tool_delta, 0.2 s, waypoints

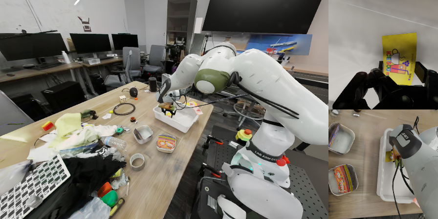R 61 646 783, 1 100 0, -92 1 39, 58. Camera 657, 2 59 81, 100 -3 0

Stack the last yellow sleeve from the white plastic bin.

R491469420501500486487
